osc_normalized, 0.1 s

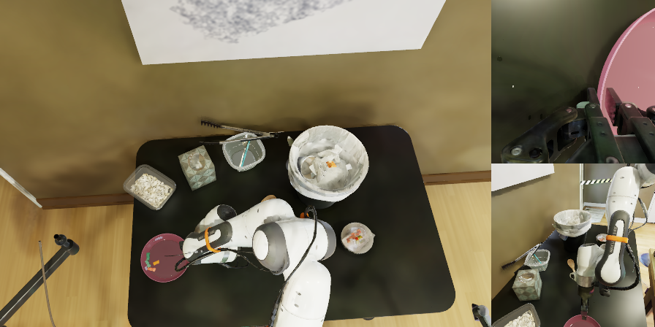R 417 317 23, -12 45 -88, -21 86 47, 14. Camera -23 97 1602, 46 0 -89, 0 -100 0

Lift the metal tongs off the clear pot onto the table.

[0.000, 0.000, 0.000, 0.000, 0.000, 0.000, 0.57]
